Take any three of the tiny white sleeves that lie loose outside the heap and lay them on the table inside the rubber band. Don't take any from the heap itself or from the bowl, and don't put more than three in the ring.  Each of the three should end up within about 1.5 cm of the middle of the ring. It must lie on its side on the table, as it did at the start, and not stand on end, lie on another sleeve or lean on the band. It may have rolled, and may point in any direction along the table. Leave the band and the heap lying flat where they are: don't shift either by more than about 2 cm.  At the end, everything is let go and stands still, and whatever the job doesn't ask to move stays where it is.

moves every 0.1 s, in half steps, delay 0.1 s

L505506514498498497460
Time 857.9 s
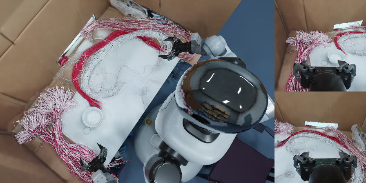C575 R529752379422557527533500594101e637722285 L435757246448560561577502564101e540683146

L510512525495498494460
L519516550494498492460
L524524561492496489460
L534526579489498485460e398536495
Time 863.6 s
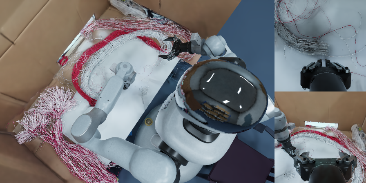C575 R529752379422557527533500594101e637722285 L482808339500600501561499579012e446707260

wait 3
L500502500500500500495
L500504500500500500495
L500504500500500500495
L502502499500500500495
L502502499500500500495
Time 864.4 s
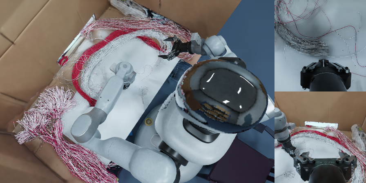C575 R529752379422557527533500594101e637722285 L481808339500600501561499579003e446707260

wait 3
L502502499500500500508
L502502499
L502490499500504500500
L502480499
L489466478500510500500
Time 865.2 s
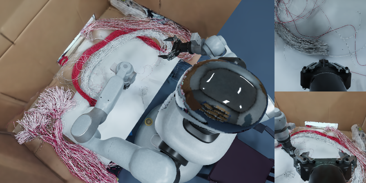C575 R529752379422557527533500594101e637722285 L482807338500600501562499578003e445705258

L477456458500516500500
L461464425500522500500
L459474402500528500500
L453486386500530500500
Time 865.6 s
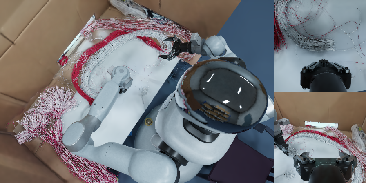C575 R529752379422557527533500594101e637722285 L475801324500600500574500568003e439699246

L458486390502530499500
L454490388500528500500
L452492389500530500500
L449494391500530500500e491442398
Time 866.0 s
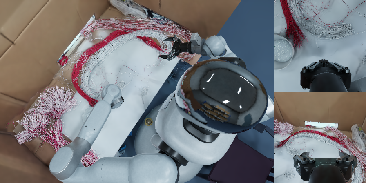C575 R529752379422557527533500594101e637722285 L465799301501600501587499549003e434689224

L446496391500528500500e491414415
L443496393498528501500
L439498391498528501500
L428500397498528501500
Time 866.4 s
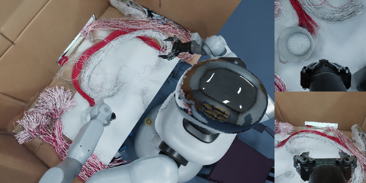C575 R529752379422557527533500594101e637722285 L453799280501600502596499528003e432672210

L422504398497526500500e509406471
L404504421498526501500e509434481
L388506437497526502500
L386508481498524504500
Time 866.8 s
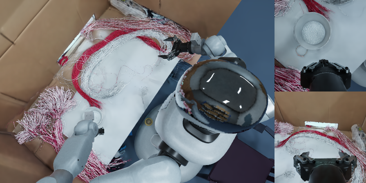C575 R529752379422557527533500594101e637722285 L436800264502600500600498506003e433657207

L390512515500522503500
L415516536501520502500
L435524532500514503500e487494585
L465530520500510503500e492494577
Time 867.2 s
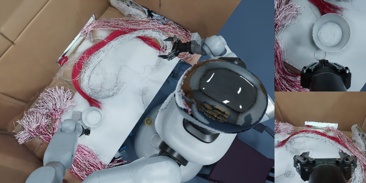C575 R529752379422557527533500594101e637722285 L420804269502600501600498492003e431655216

L479526508500508503500
L492520499
L497512500
L497504502e500490524
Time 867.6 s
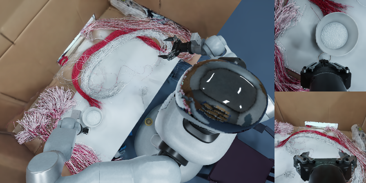C575 R529752379422557527533500594101e637722285 L418808270501600500599499488003e430655225

Le500488524
L497498502
L497498502
L497498502
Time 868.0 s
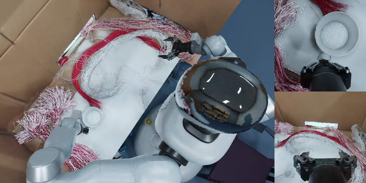C575 R529752379422557527533500594101e637722285 L418808270501600500599499488003e430654227

L497498502
L497498502
hold
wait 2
L500498500500502500514
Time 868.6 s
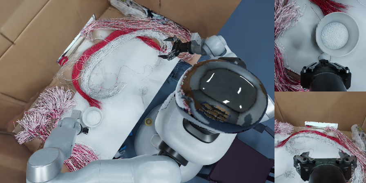C575 R529752379422557527533500594101e637722285 L418808270501600500599499488003e430654227

L500498500500502500509
L500498500500500500505
Le501492514
L502490499500498500500e503482515
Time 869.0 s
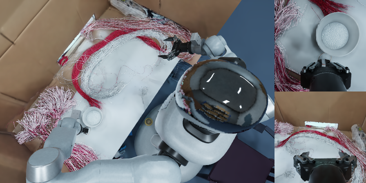C575 R529752379422557527533500594101e637722285 L418808270501600501599499488012e431653227

L500480497498496501500
L518470484500488500500
L535466470500484500500
L567474459499480498500e508466467
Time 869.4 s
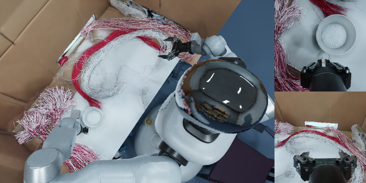C575 R529752379422557527533500594101e637722285 L420802267500600500600500495012e432649225

L592482463500476497500e509472471
L617490495500472497500
L630492527500468497500
L627492567502470496500
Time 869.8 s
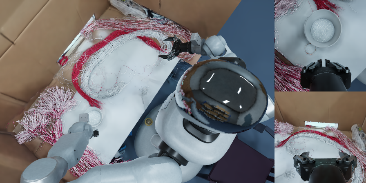C575 R529752379422557527533500594101e637722285 L440799266499600500599501517012e432647223

L612496584500468497500e491526573
L596496603502468499500e492532592
L589498606500470500500
L579500610500470500500
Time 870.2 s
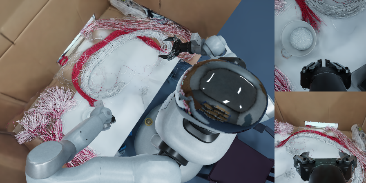C575 R529752379422557527533500594101e637722285 L461799286500600500591500541012e431654236

L574500614502468499500e505564575
L567500614502468499500e507578561
L568502616500466500500
L568504619501466502500
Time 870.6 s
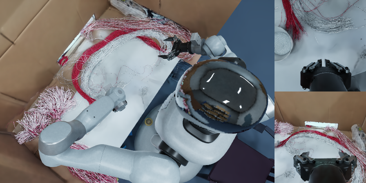C575 R529752379422557527533500594101e637722285 L476799309500600500579500562012e433669251

L567504617500466500500e529608558
L564508614500466500500e537630545
L570512617502464499500
L553516590502474499500
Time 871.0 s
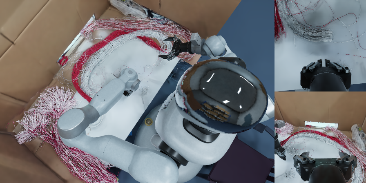C575 R529752379422557527533500594101e637722285 L491800332500600501562500579012e440687264

L532524558500482500500e541582522
L510526525498486501500e527584490
L513522508499490498500
L500510503
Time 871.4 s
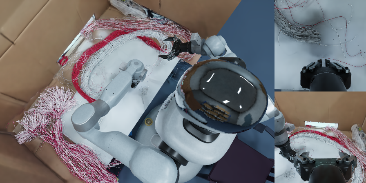C575 R529752379422557527533500594101e637722285 L495804340500600501554499584012e447700269

L502504499e503514493
Le503514493
L502502496
hold
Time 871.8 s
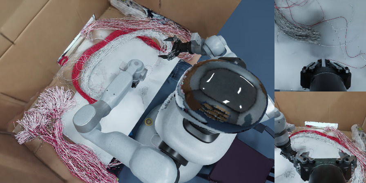C575 R529752379422557527533500594101e637722285 L495804340500600501554499584012e448702269

L500502497
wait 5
L499506498499498498500
L497512500499496498500
L497512502502496499500e509534481
L500508503e509536481
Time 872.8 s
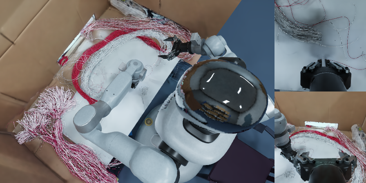C575 R529752379422557527533500594101e637722285 L494807340500600500552500585012e449704268

L498506501502494499500
L495504506500492500500
L495506504
L500504503e507516493
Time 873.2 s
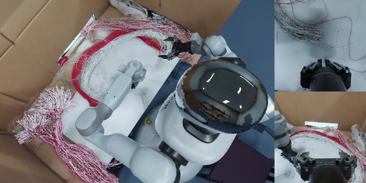C575 R529752379422557527533500594101e637722285 L494808340500600500549500587012e450708266

L500504503503500500495e506516491
L500504500502500499495
L500502500500500500495
L501502502500500500495
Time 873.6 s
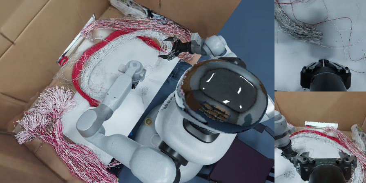C575 R529752379422557527533500594101e637722285 L494808340500600500549500587003e450709265

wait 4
L501502502502500499508
hold
hold
hold
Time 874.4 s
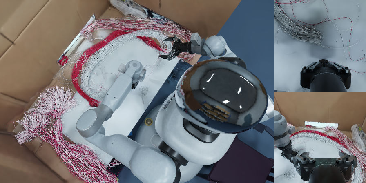C575 R529752379422557527533500594101e637722285 L494808340500600501549499587003e450709265

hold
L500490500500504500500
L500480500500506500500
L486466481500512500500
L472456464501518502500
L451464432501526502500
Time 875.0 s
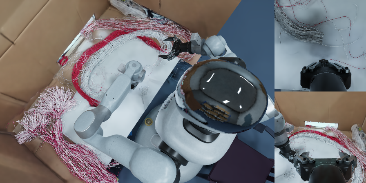C575 R529752379422557527533500594101e637722285 L491803336500600500556500583003e446706259

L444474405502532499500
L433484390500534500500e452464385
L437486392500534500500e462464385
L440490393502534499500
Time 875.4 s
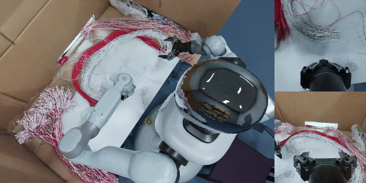C575 R529752379422557527533500594101e637722285 L479800315501600500574499567001e437698239

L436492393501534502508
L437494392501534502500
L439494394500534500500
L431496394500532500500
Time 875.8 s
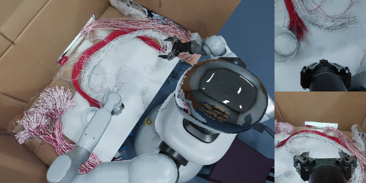C575 R529752379422557527533500594101e637722285 L465799292501600501589499546000e433685218

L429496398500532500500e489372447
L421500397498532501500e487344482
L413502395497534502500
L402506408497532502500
